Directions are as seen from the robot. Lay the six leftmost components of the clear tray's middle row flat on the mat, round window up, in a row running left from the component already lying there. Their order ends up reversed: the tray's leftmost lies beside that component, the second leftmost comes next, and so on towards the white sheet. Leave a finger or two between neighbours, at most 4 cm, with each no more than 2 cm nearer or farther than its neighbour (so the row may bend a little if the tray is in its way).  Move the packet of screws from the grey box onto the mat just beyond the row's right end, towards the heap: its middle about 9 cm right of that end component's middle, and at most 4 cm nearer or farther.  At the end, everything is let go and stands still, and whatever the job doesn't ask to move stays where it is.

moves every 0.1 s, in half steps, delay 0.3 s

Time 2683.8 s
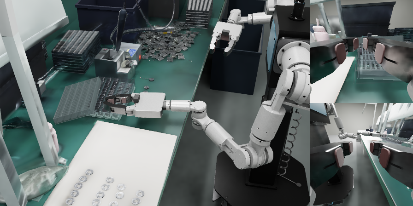C536 R592763733463514408407500537069e710748813 L442774624401507515516504599031e593782538 E500528

hold
L498502502500500500496
L498504502498500500500
L498504502498500500507
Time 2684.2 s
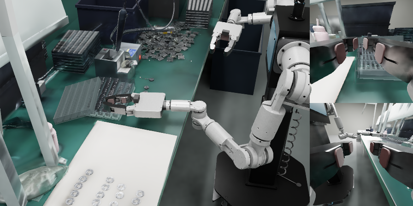C536 R592763733463514408407500537069e710748813 L442774624401507515516504599021e593782538 E500528

L498504502
L498504500
hold
hold
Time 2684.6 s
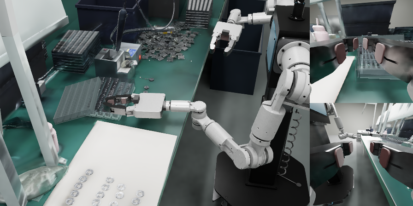C536 R592763733463514408407500537069e710748813 L442775624401508515515505599024e593782538 E500528

hold
hold
hold
hold
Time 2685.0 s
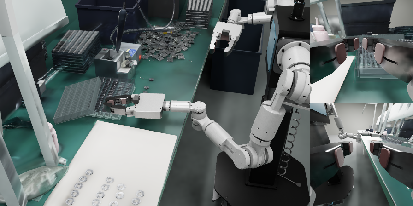C536 R592763733463514408407500537069e710748813 L442775624401508515516505599024e593782538 E500528

hold
L498504498
L498506498
L498504500
L498504500
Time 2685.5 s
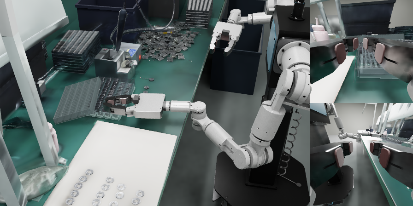C536 R592763733463514408407500537069e710748813 L442776624401508515516505599025e593782538 E500528

hold
hold
hold
hold
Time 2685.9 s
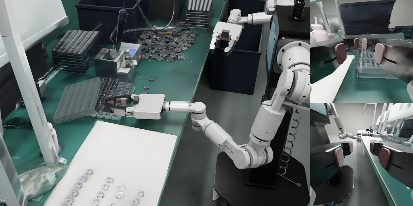C536 R592763733463514408407500537069e710748813 L442776624401507515516505599025e593782538 E500528

hold
hold
hold
hold
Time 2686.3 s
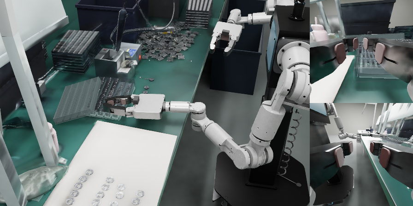C536 R592763733463514408407500537069e710748813 L442776624401507515516505599026e593782538 E500528

hold
hold
hold
hold
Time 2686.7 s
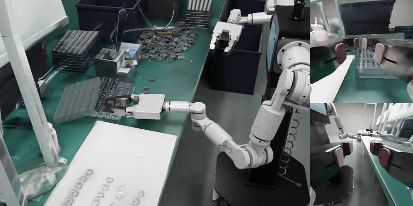C536 R592763733463514408407500537069e710748813 L442776624401507515516505599023e593782538 E500528

L500502500
L500504500
L498504500
hold
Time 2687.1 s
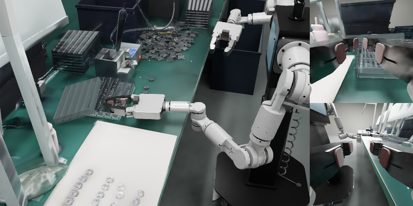C536 R592763733463514408407500537069e710748813 L442776624401507515516505599026e593782538 E500528

hold
hold
hold
hold
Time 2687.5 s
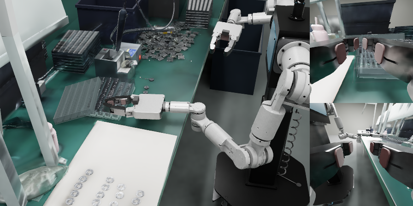C536 R592763733463514408407500537069e710748813 L442776624401507515516505599025e593782538 E500528

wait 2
L500498500
L500496498
L500494498
L500494500
L496496501
L494498501
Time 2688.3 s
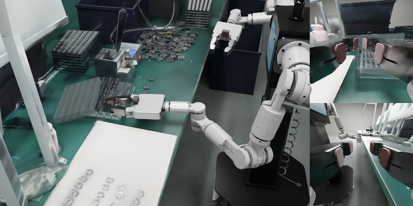C536 R592763733463514408407500537069e710748813 L442776624401507515516505599025e593781538 E500528

hold
L498500500
L496500501
L496504501
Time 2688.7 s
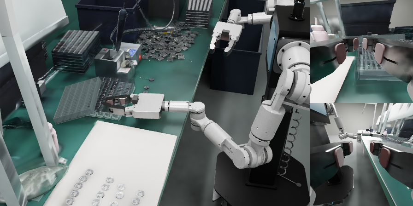C536 R592763733463514408407500537069e710748813 L441775624401507515516505599025e592781538 E500528

L498504500
hold
L500502500
L500506500
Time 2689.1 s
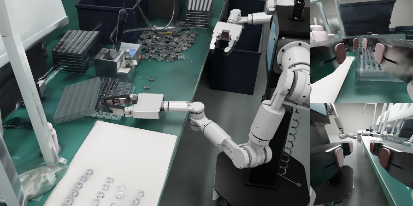C536 R592763733463514408407500537069e710748813 L440776624401508515516506599025e592781538 E500528

L500504498
hold
hold
hold
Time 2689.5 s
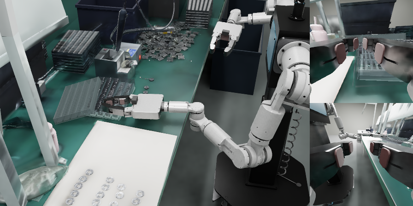C536 R592763733463514408407500537069e710748813 L440776624401507515516505599025e592781538 E500528

hold
L498502502
hold
L498504500500500500495
L498502500500500500495
L498502500500500500505
hold
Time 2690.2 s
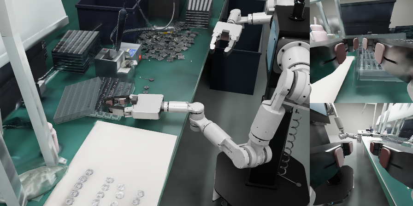C536 R592763733463514408407500537069e710748813 L440776624401507515516506599020e592781538 E500528

hold
hold
hold
hold
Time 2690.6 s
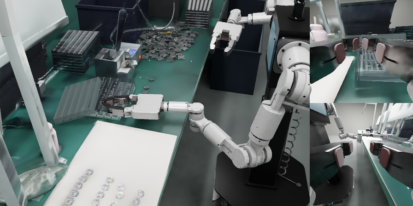C536 R592763733463514408407500537069e710748813 L440776624401507515516505599018e592781538 E500528

hold
hold
L500498498
hold
L500498498
L500498500
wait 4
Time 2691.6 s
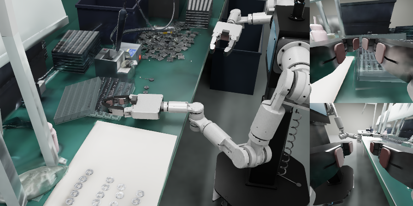C536 R592763733463514408407500537069e710748813 L440776624401507515516505599018e592781538 E500528

L500498500
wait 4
L500498500
hold
hold
hold
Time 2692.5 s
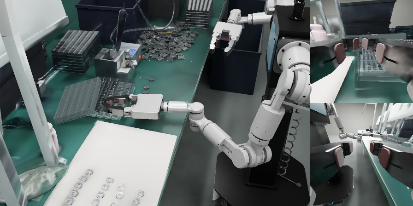C536 R592763733463514408407500537069e710748813 L440776624401507515516505599018e592781538 E500528

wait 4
L500498500
hold
hold
hold
L500498500
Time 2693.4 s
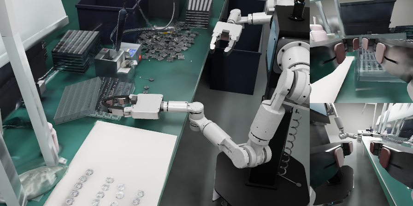C536 R592763733463514408407500537069e710748813 L440776624402508515516506599018e592781538 E500528

hold
L500498500
L500498500
L500498500
L500498500
L500496500
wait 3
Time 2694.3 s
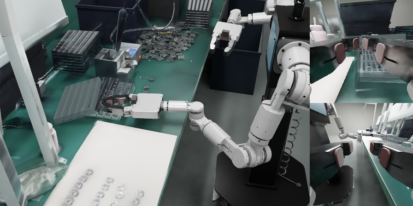C536 R592763733463514408407500537069e710748813 L440775624401508515516505599018e592781538 E500528

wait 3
L500498500
L500496500
L500496500
L500496502
L500496502
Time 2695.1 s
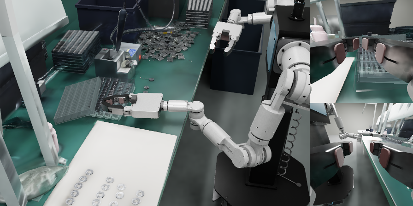C536 R592763733463514408407500537069e710748813 L439775624401508515516506599018e591781538 E500528

L500496500
L500496500
L500494500
L500494500
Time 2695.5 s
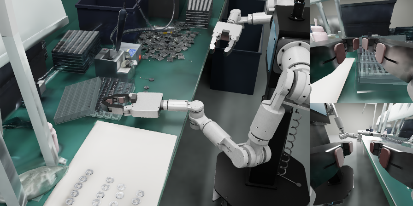C536 R592763733463514408407500537069e710748813 L439774624401508515516506599018e591781538 E500528

L500494500
L500494500
L500494500
L500494500
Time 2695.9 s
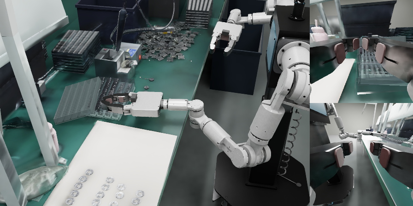C536 R592763733463514408407500537069e710748813 L439773624401508515516506599018e591781538 E500528

L500494500
L500494500
L500492500
L500492500
